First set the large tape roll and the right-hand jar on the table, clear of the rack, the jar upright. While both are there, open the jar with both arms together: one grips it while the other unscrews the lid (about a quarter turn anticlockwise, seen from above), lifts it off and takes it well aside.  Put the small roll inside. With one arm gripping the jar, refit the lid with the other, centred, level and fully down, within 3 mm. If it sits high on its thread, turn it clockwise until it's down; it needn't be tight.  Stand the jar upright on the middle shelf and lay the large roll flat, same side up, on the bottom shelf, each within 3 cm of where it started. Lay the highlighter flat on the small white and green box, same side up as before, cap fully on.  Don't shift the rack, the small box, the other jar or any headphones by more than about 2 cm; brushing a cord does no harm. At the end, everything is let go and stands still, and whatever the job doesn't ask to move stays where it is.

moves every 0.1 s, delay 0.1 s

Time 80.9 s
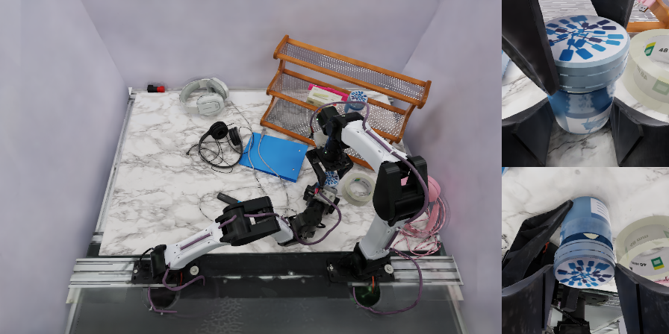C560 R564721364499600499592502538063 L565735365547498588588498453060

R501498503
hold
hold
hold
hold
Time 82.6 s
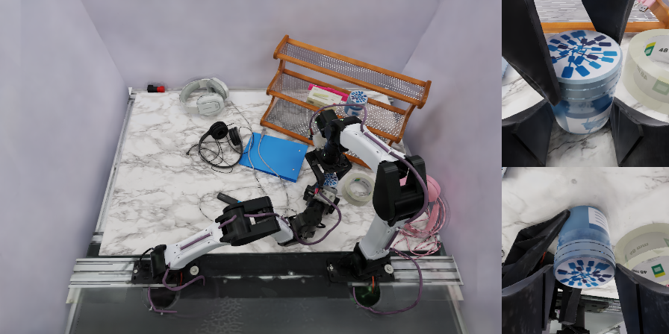C560 R565725365500600501593500538063 L565735365547498588588498453060

R500510500
R500509500
R500508500
R500508500
R500507500
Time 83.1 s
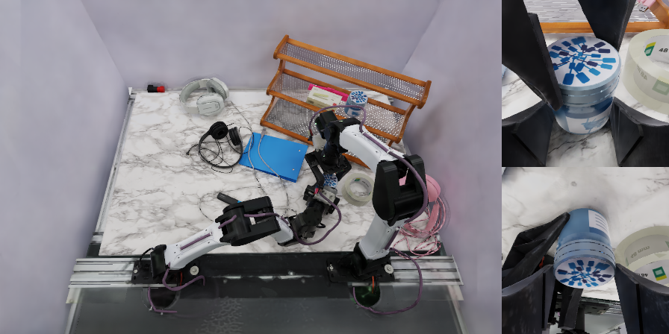C560 R565726365500600501593500538063 L565735365547498588588498453060

R500504500
R500502500
R500502500
R500502500
R500502500
R499502500
R499502500
R499502500
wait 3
R500502500499508500490
R500502500499516501490
R500502500499523501490
R500502500499528501490
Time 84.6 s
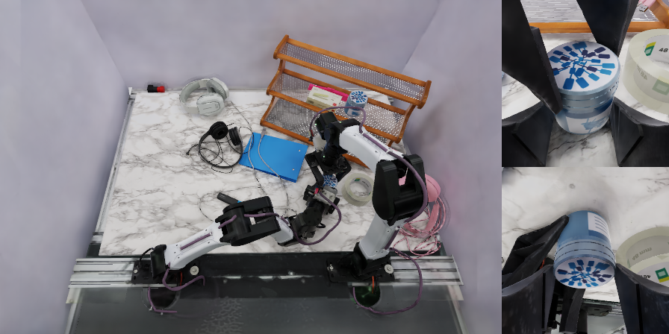C560 R565727365500600501594500533063 L565735365547498588588498453060

R500502500499530501490
R500502500499531501490
R500502500498532501490
R500502499498532501490
R500502499498532501490
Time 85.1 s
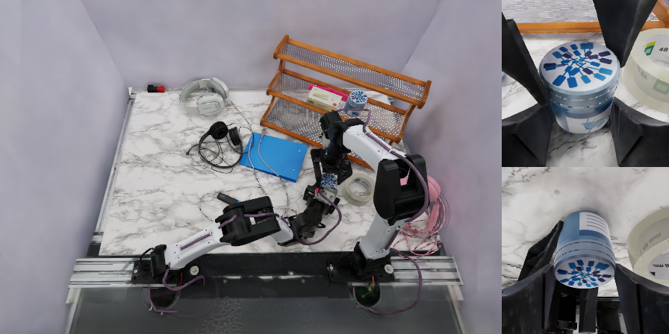C560 R565727365500600501600500503064 L565735365547498588588499453060

R500502499498532501490
R501502499499532501490
R501502499499532501490
R501502499499533501490
R501502499498533501490
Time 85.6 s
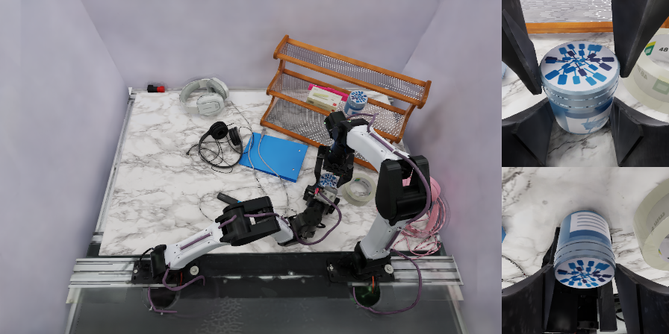C560 R565727365499600501595501470064 L565735365547498588588499453060

R501502499498533501490
R500502498498533501490
R500502498499525501490
R500502499499517501490
R500502499499511500490
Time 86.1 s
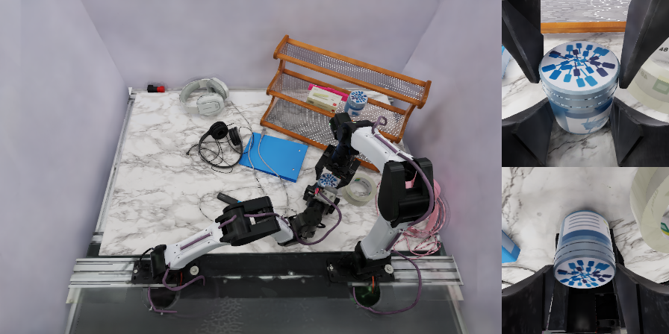C560 R565727365499600501582501443064 L565735365547498588588499453060

R500502499499508500490
R500502499499507500490
R500502499499506500490
R500502499499506500490
R500502499499506500490
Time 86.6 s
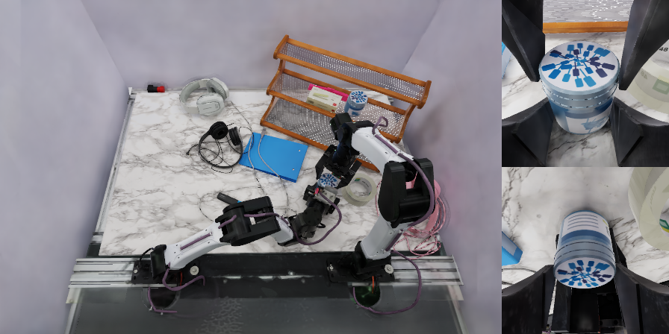C560 R565727365499600501580501440064 L565735365547498588588499453060

R500502499499505500490
R500502499499505500490
R500502499499505500490
R500502499499505500490
R500502499499505500490
R500502499499505500516 L500500500500500499527
R500502499499505500516 L500500500500500499527
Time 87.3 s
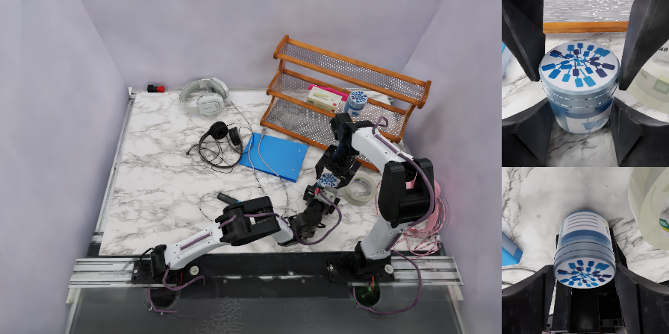C560 R565727365499600501580501440064 L565735365547498588588499453061

R500502499499505500515 L500500500500500499526
R501499497498504500500 L502495500
R501496495497503500500 L502495500
R502496494497501500500 L501496500
R502496494 L501496500
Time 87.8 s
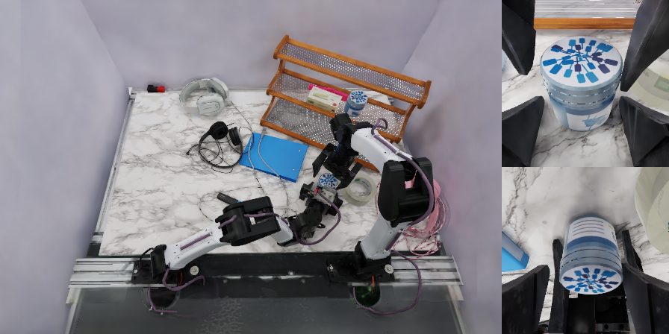C560 R565729367498600503577503436078 L565736365547499588588497453086

R502486495500500498505 L494491488
R501475497502499497505 L487486476
R500465500505499497500 L480481466
R500465503511498494500 L474472467499501501500
R500471502515497491500 L473463470498501499500
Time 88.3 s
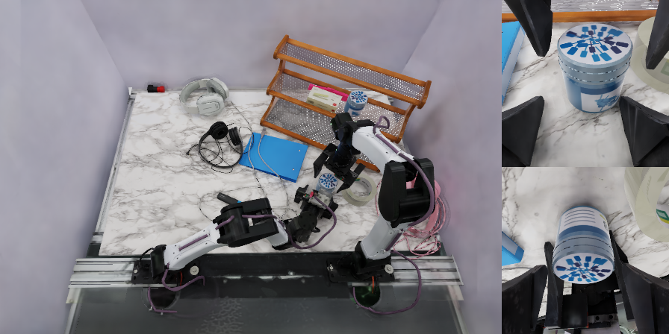C560 R565725365499600500576501435082 L559737360546501589589500454086

R500480499517496489500 L471456477498501498500
R501489498517497488500 L471452484497501496500
R503496500517498487500 L470455485496501497500
R503496505518498487500 L468461485496502498500
R503495508520498487500 L466466486495503500500
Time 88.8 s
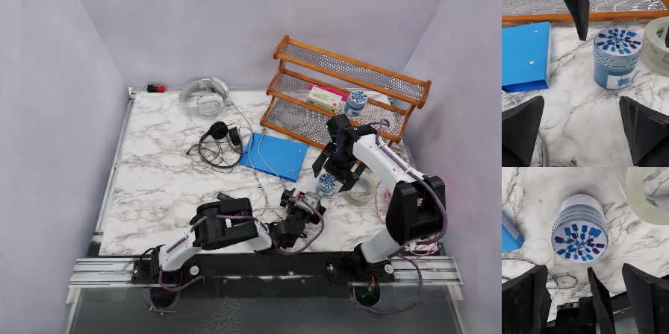C560 R564720362509599514579502439082 L545726353546506589589501454086

R503494510521498487500 L464471487495503500500
R503493510522499488500 L464475488495503501500
R503492511522499488500 L463479491495503501500
R503492511523499488500 L462483493494504502500
R502491511523499488500 L461486494494504502500
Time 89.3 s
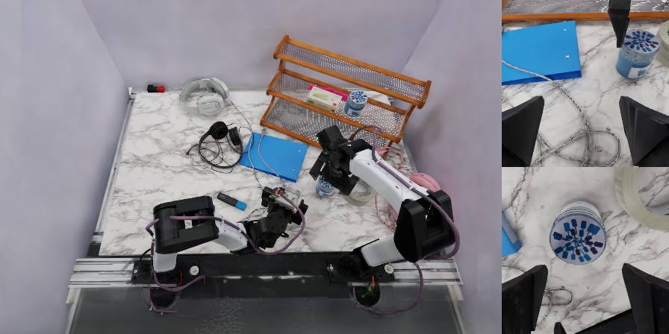C560 R564720360521592533582502443082 L527716349546513588588500453086

R502490511523499488500 L459487497494504502500
R502489512523499488500 L459488497494504502500
R503489512523500488500 L459491496494504503500
R503489511523500488500 L459492496493505504500
R503488511524500488500 L458494496493505504500
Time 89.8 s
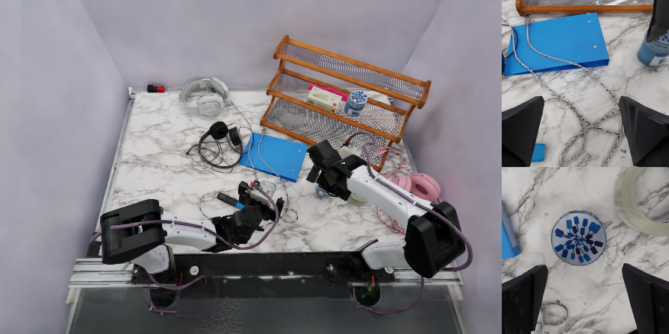C560 R564720360529582549585502447082 L511711349546519587588498453086

R502487511524500488500 L458496495493505505500
R502486511524501489500 L457498494493505506500
R502485511524501489500 L458500493492505507500
R502485510524501489500 L458501493492506507500
R502484509525501489500 L457503492492506508500
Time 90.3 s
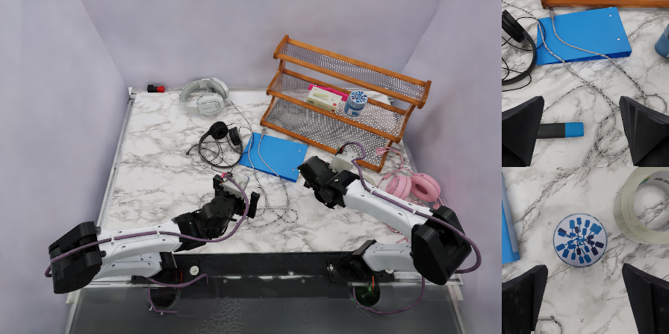C560 R563721359536568564587500451082 L493704349547524585588495453086

R502483509525500489500 L457506491491507509500
R502482509525501490500 L458507490491508510500
R502482508525501490500 L459506490491509510500
R501481508525501490500 L461502489492509510500
R501482506525500490500 L464495489493510508500
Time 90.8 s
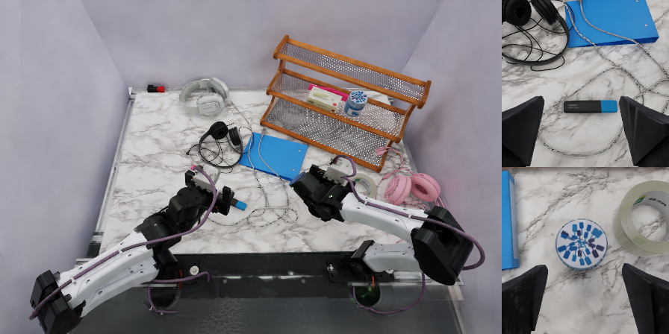C560 R563720359540549577589499455082 L473703349543533584590494456086

R502482506520501492500 L466490489493512507500
R502482506515502495500 L467487489494513505500
R501481507511502497500 L472486489495514504500
R501484505509502497500 L487488487498516503500
R501486504507501497500 L495487488499517502500
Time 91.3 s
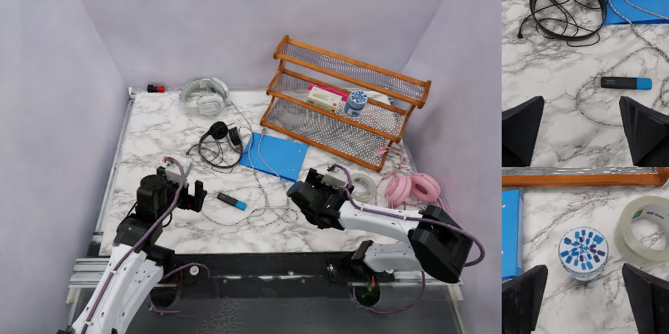C560 R563719360542536583589500455082 L453702349537545581592494461086

R502487503507501497500 L498487490500517502500
R501489503505501497500 L496485493501515502500
R502492501504501498500 L495485496502512502500
R502497500 L499486496503512502500
L501486497504512501500
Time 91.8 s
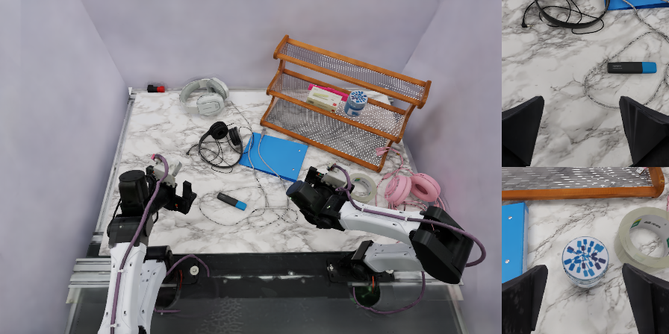C560 R563715361543530585589501454082 L447701347541550576589493456086

L500486499504511501500
R500502499 L500486500504510501500
R500502499 L500486500504509501500
R500502499 L500486500504509501500
R500502499 L502486500505508501500
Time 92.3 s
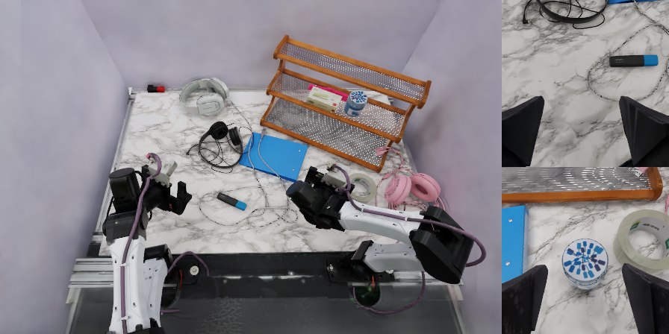C560 R563715361544529585589501454082 L444700346543551574588493453086

R500502499 L504487501505508501500
L507488501505508500500
L507487502505507500500
L506487502505507500500
L505487503505506500500
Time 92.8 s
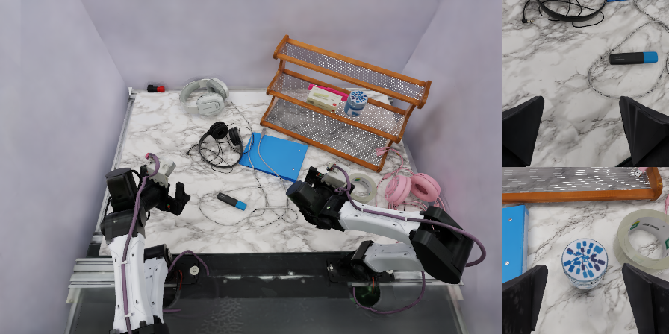C560 R563715361544529585589500454082 L444700345545552573587493452086

L505488503505505500500
L503493502503503500500
L502497501
L501498501
hold
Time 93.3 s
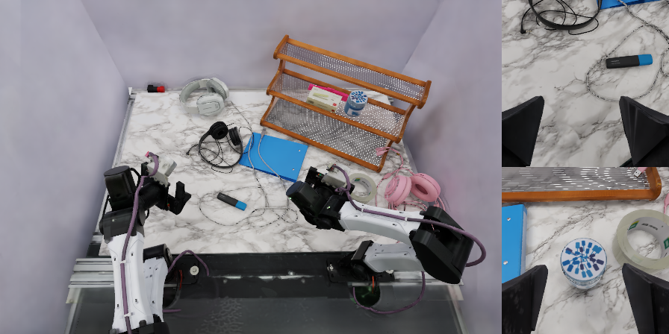C560 R564715361544529585589500454082 L445697346548549572585494447086

hold
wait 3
L499499501
hold
hold
hold
